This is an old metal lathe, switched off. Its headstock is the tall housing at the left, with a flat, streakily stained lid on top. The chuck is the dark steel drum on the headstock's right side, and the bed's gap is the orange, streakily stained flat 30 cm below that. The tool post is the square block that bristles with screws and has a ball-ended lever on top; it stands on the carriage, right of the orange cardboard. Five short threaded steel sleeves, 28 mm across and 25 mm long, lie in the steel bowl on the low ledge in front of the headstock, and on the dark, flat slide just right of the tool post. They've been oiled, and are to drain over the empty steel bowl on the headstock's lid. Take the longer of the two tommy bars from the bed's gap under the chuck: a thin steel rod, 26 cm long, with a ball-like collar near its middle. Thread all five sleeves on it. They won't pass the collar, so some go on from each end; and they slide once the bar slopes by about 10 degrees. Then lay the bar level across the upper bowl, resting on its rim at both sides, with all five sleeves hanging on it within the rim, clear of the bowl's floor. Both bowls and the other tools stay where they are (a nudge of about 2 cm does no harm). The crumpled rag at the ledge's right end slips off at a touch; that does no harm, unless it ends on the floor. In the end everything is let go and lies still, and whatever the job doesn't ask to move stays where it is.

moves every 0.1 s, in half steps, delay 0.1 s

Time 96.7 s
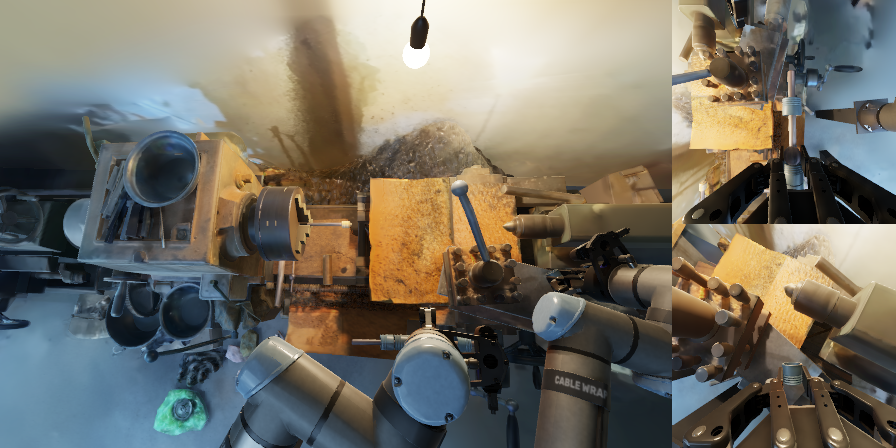C575 R604709264482597514588509546029 L526672230514599499499500400025

R494494499504496499490
R479476493514486498490
R455450482529470494490
R429422467545452488490
R401396448562434480490
R378376427577420472490
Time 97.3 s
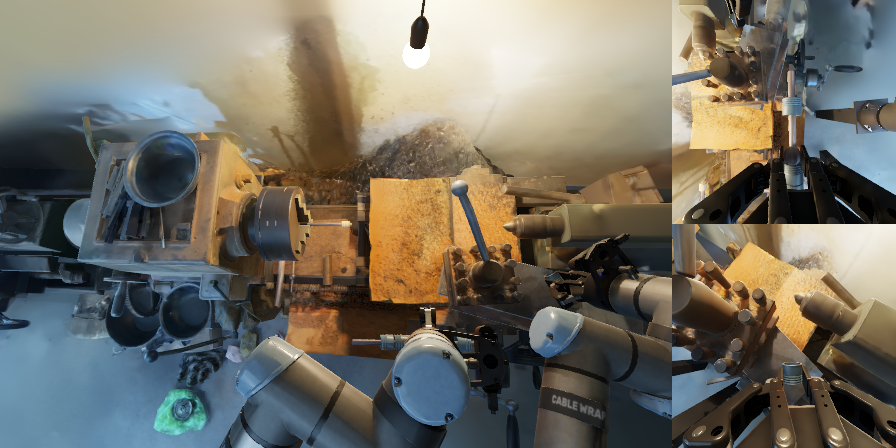C575 R598702261482595525581500559029 L526672230514599499499500400025

R361370405588408462490
R352372384593404456490
R350382370596404449490
R355400362592410446490
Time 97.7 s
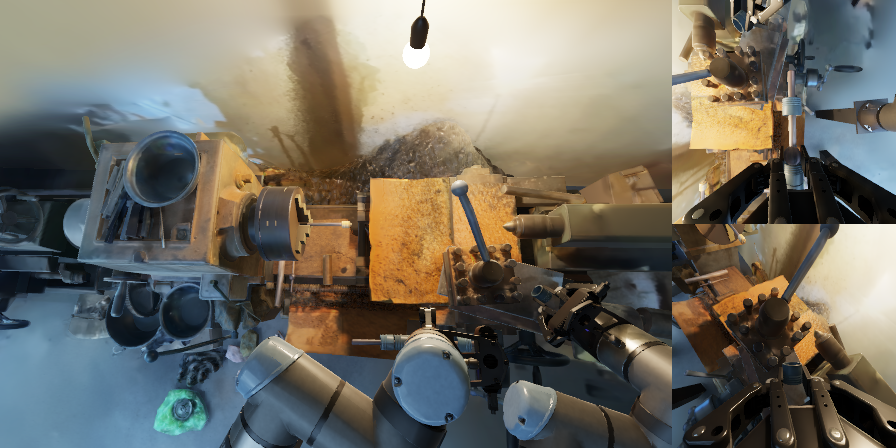C575 R582686250482584551552464578029 L526672230514599499499500400025

R370420366586420447490
R390442379572434452490
R417464406556450463490
R445480437535468475490
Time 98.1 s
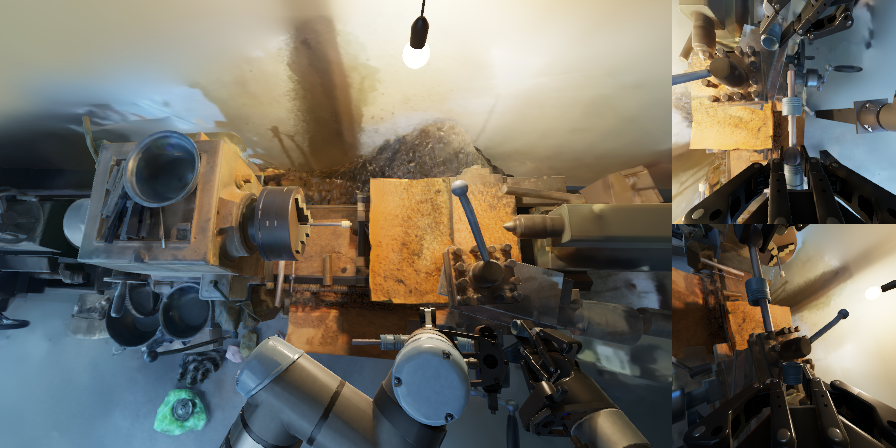C575 R567676234478567571516430570029 L526672230514599499499500400025

R469492464520482485490
R484498482509490493490
R491502491504496498490
R496504497
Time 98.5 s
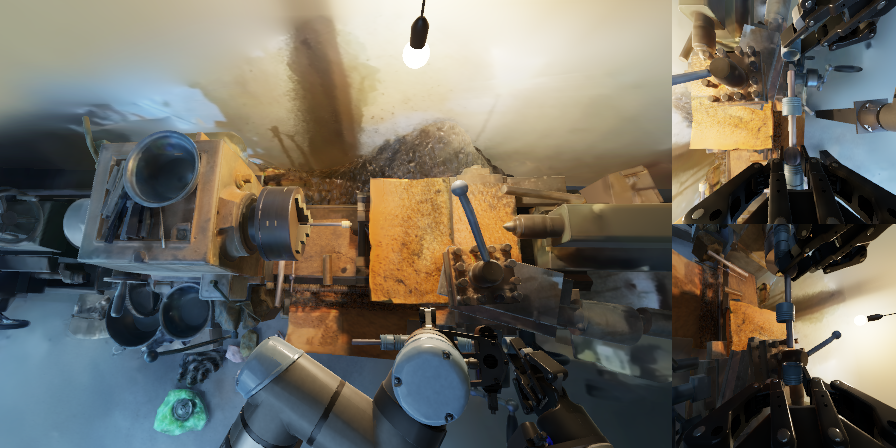C575 R564675230476562575506424565029 L526672230514599499499500400025

R496504499
R498504500
hold
hold
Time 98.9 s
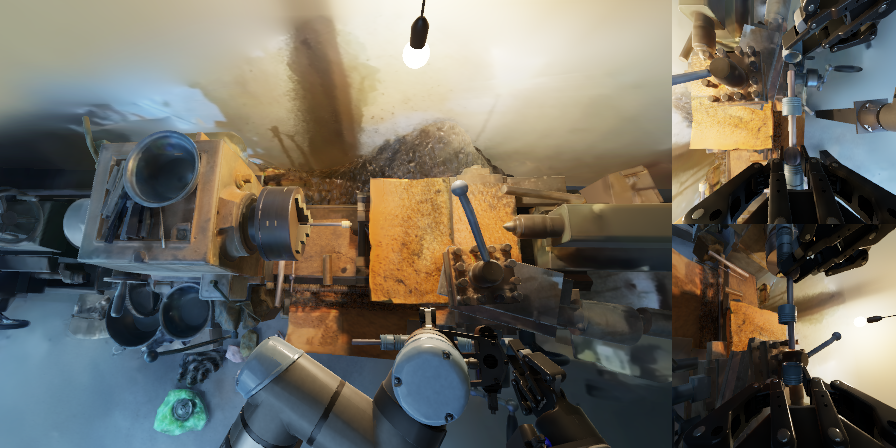C575 R563675230476562575506424565029 L526672230514599499499500400025

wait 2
R490500501
R480502505
R468500504
R460498503
R456496502
R454496500
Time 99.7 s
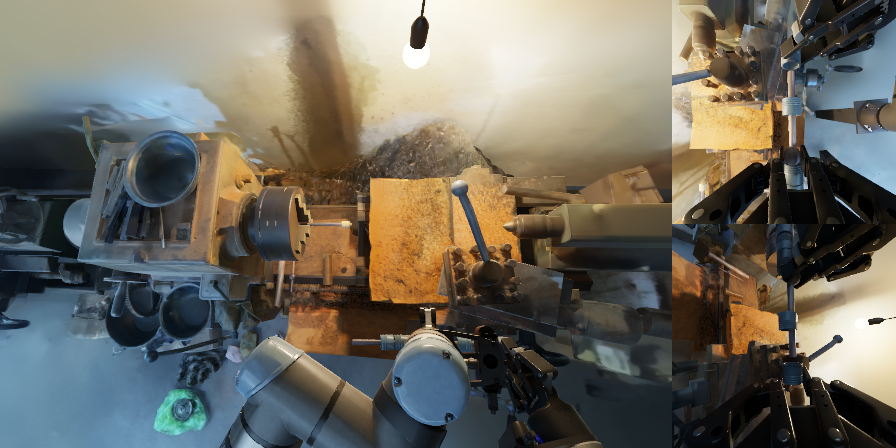C575 R559675230476562575506424565029 L526672230514599499499500400025

R452496500
R451496498
R451496498
R462496499
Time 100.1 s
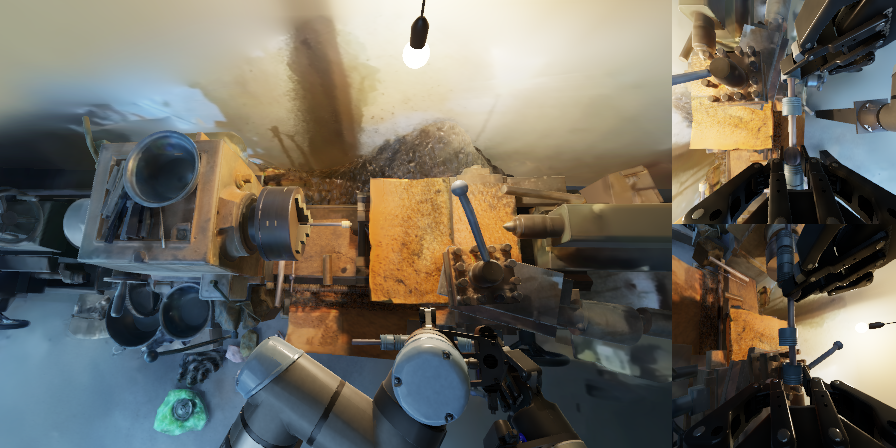C575 R553675230476562575506424565029 L526672230514599499499500400025

R462498499
R462498499
R458498499
R456496500
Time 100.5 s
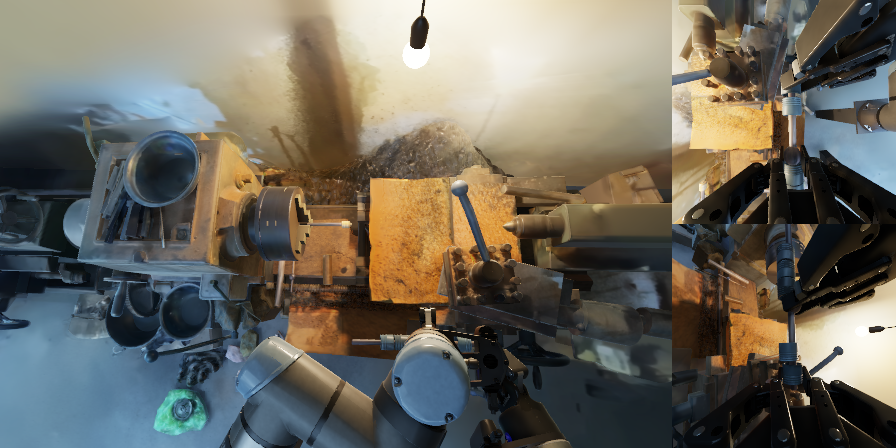C575 R548675230476562575506424565029 L526672230514599499499500400025

R454496500
R452496500
R454496500
R462498499
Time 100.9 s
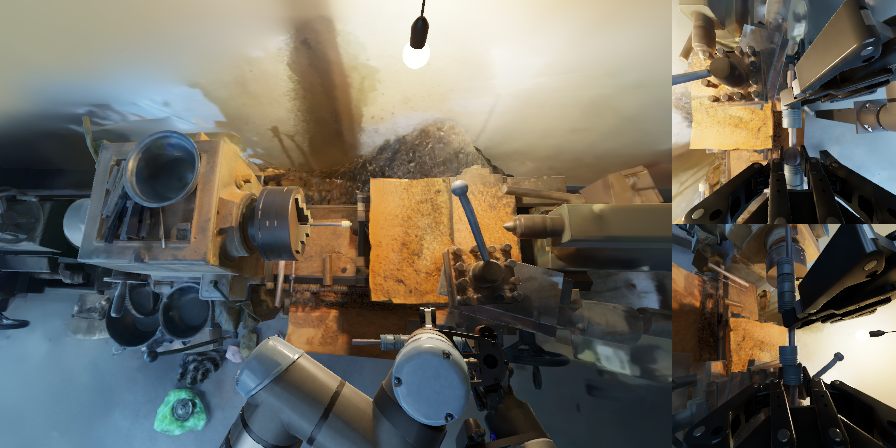C575 R543674231476562575506424565029 L526672230514599499499500400025

R472500500
R480502499
R486504500
R490504499
